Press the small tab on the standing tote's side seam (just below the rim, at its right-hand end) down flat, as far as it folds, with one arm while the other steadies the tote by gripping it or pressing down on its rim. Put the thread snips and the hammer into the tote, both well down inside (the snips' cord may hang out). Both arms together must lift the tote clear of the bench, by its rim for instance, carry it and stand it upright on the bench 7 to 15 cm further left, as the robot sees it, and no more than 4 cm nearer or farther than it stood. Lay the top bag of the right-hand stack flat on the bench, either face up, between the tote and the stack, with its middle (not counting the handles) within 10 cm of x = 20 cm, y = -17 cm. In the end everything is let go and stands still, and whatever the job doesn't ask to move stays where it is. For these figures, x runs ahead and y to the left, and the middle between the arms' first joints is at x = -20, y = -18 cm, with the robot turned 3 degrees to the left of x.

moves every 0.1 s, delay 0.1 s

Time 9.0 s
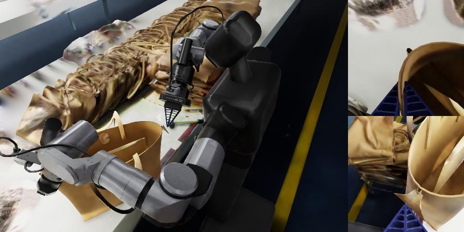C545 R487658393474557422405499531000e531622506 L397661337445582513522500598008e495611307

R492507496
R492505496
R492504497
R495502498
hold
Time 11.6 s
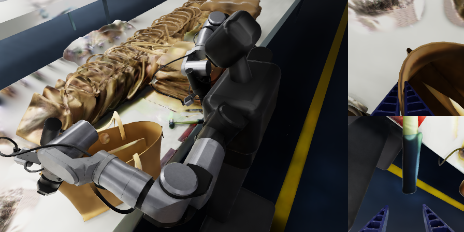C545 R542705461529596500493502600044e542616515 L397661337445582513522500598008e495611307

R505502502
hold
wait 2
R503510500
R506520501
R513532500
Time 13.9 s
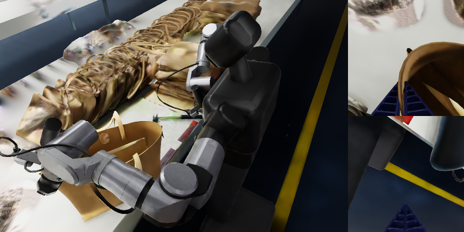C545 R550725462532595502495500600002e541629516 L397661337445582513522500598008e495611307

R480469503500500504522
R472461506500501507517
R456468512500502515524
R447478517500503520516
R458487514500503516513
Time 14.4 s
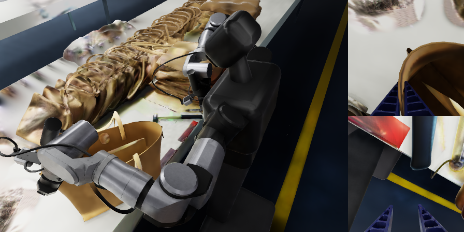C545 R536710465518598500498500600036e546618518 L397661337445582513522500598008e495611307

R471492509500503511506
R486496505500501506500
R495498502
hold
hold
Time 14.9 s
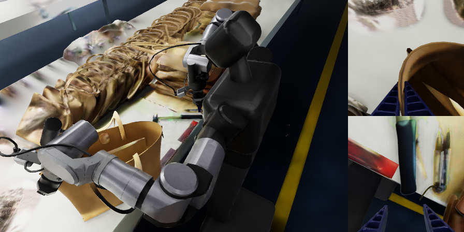C545 R526707469504600500501500600045e551616520 L397661337445582513522500598008e495611307

hold
R500509501
R501519502500498500500
R505532502500498499500
R504540502500498499500
R506535500
R504526500
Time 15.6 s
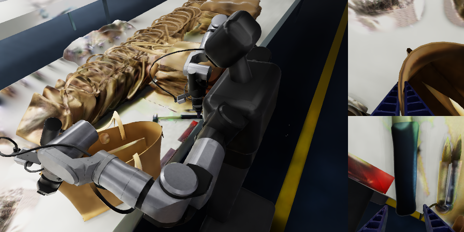C545 R526720470503600500498500600045e549622520 L397661337445582513522500598008e495611307

R502513500500500500460
R502504500500500500460
R501501500500500499470
R501501500500500499471
R501501500500500500471
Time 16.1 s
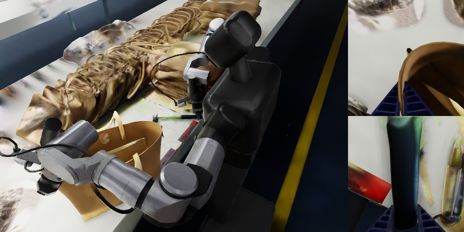C545 R526725470503600500498500600030e548626520 L397661337445582513522500598008e495611307

R501501500500500500471
hold
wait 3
R500490500
R498480500
R490462500501500503490
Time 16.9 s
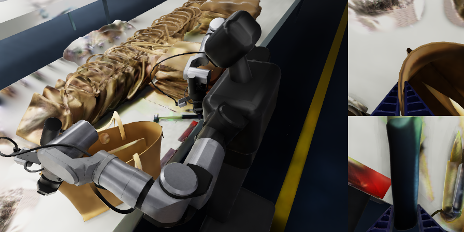C545 R527723469505600500498501600030e549624520 L397661337445582513522500598008e495611307

R485450500501500505490
R479446500500499508490
R475446500500499510490
R469448499500499512490
R465450499500500513490
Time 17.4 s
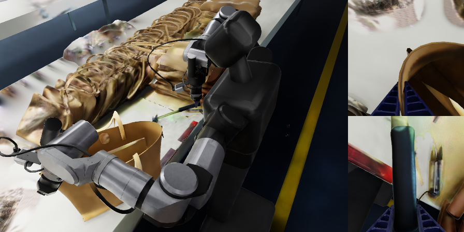C545 R520699469496600499498501600030e554611520 L397661337445582513522500598008e495611307

R461453500501500514490
R458455499501500515490
R455460499500500515490
R453463499500500514490
R461457498496501510490
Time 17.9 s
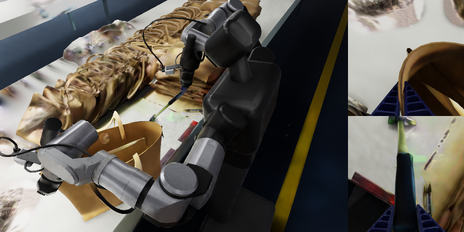C545 R500678469473596499498500600029e557603518 L397661337445582513522500598008e495611307

R470449497492501507490
R484438498487502504490
R496431498483503500490
R499427495480504498490e505497500
R500427492479504498490e497497497
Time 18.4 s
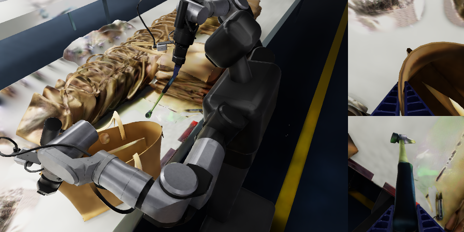C545 R493650467470593479501522598029e559599517 L397661337445582513522500598008e495611307

R498429486476503497490
R496429483475503496490
R495432480475503496490
R494436479475503496490
R495453485481502497490
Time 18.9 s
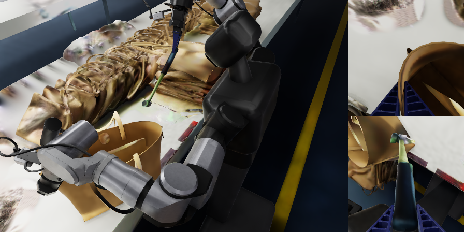C545 R492615458477579442511561579029e554597513 L397661337445582513522500598008e495611307

R497467490488502499490
R499482495494501500490
R500491497
R500497498
R501497498
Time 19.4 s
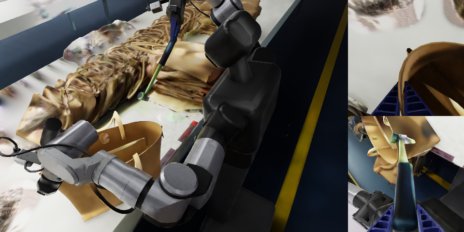C545 R491605455478570432514572568029e551595511 L397661337445582513522500598008e495611307

R501497498
R501496498
R500497499
R500498499
hold
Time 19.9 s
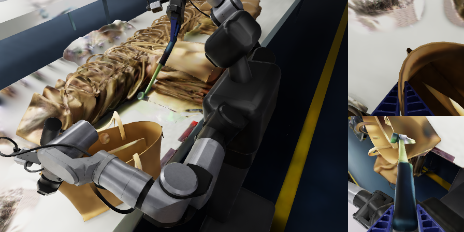C545 R491604455478569431514572568029e551595510 L397661337445582513522500598008e495611307

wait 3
R498500491500501499490
R495499482500502499490
R491500464500504497490
R488500451500507496490
R487500443500507496490
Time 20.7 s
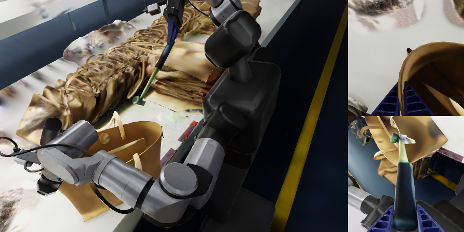C545 R488603444476569432520572566029e548594507 L397661337445582513522500598008e495611307

R485499441500507496490
R484500439500507496490e473494469
R485500439500508496490e471496465
R486497437499507496490
R485496438499508496490
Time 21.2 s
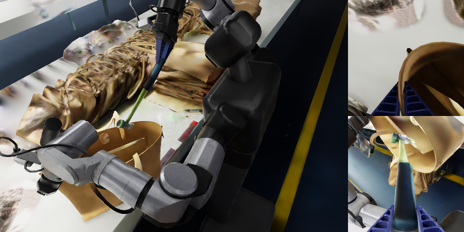C545 R481602411472571435536570561029e537590493 L397661337445582513522500598008e495611307

R483502443500508496490
R484507446501507496490
R488524458501505495490
R492539470501503494490
R490555485504503495490
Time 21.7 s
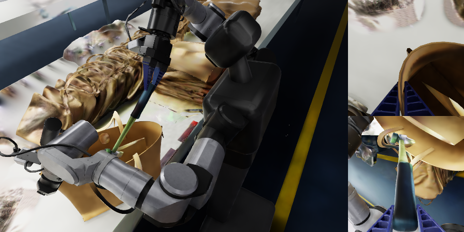C545 R474609384470574439549566556029e525593471 L397661337445582513522500598008e495611307

R492562490506502495490e482531497
R494562493506502496490e483532496
R498557490504501496490
R497555491505502497490
R498556491506502498490
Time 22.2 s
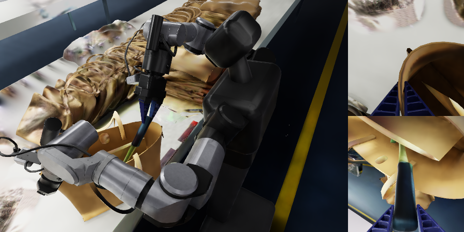C545 R471638378474581447556558559029e518605469 L397661337445582513522500598008e495611307

R497547493505501498490
R496539494504501497490
R492528497503501497490
R493521498502501497490
R493517499502501497490
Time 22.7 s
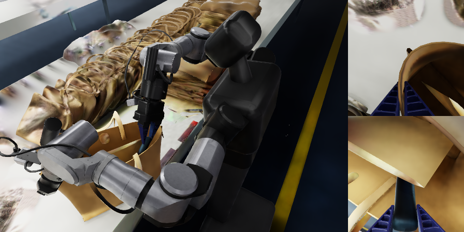C545 R469658374477585453560551562029e515612464 L397661337445582513522500598008e495611307

R493517499502500497490
R496511501501500498514
R498505502501501499513
R499502502501500500510
R500502502
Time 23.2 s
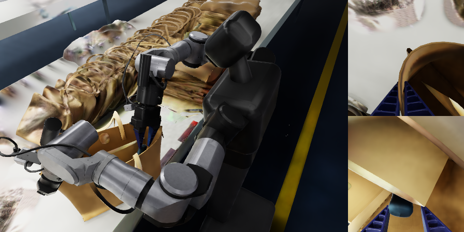C545 R467662373479586454562548563040e515614461 L397661337445582513522500598008e495611307

R500503501
R500503501
R500502501
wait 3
R502492504498500501500
R504484508497500502500
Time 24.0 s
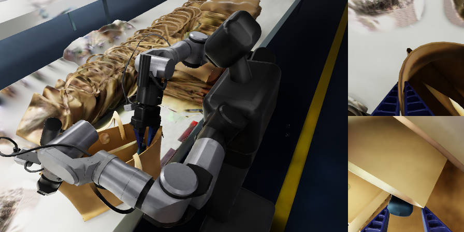C545 R467662374479587454561548563041e515614462 L397661337445582513522500598008e495611307

R506470519495499503500
R510461527494497504500
R507467544499492503500
R506478554505485501500
R502486561508484499500
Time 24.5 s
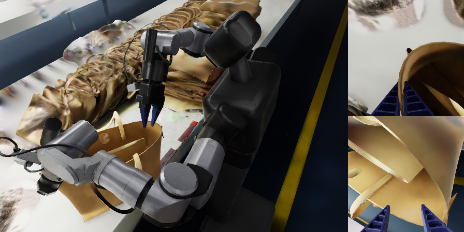C545 R471648390480584450552552568041e517611475 L397661337445582513522500598008e495611307

R501489563509483498500
R505496563510480498500
R508502562510478499500
R514512559510475499493
R519519557511473499493
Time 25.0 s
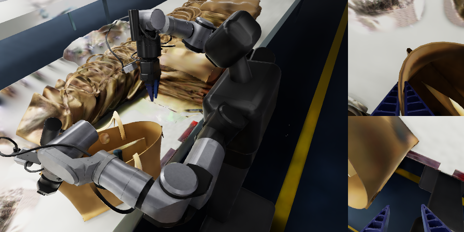C545 R474647423500593463519536591039e520608480 L397661337445582513522500598008e495611307

R524527554511471499489e509499521
R526531550511469500492e512497526
R528535549512468500488
R530536547511468500491
R531536547511468500488
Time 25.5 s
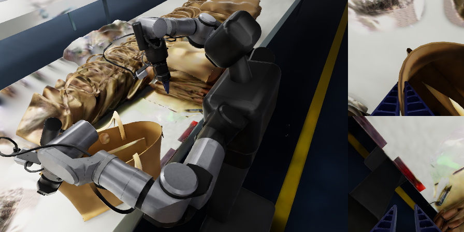C545 R487662450514598487463517592022e524609491 L397661337445582513522500598008e495611307

R531536547511467500492e520498528
R530537545510469499492e523495527
R530538545511471499495
R529544539508477499491
R529548534505482499494
